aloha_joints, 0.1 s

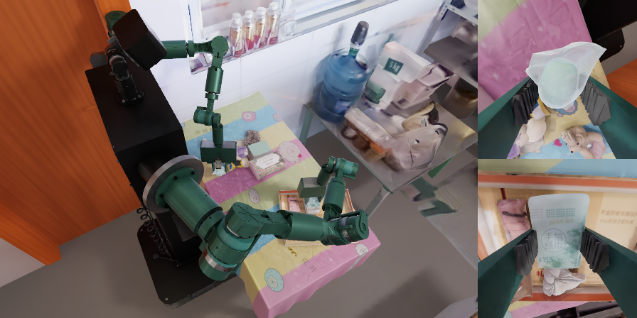R joints -42 68 36 -59 51 80 -25, 489 -243 65, 3 5 -100, 92 -40 0, 47. L joints 2 95 45 -104 -72 40 -12, 207 77 62, -7 -11 -99, -87 50 0, 46. Camera -75 -649 1230, 27 52 -81, 89 -46 0
[0.030, 1.651, 0.779, -1.807, -1.260, 0.698, -0.206, 0.57, -0.728, 1.180, 0.634, -1.029, 0.896, 1.388, -0.439, 0.58]

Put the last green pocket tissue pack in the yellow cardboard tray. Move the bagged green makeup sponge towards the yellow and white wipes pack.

[0.046, 1.649, 0.787, -1.796, -1.242, 0.692, -0.212, 0.03, -0.728, 1.183, 0.635, -1.018, 0.896, 1.385, -0.448, 0.05]
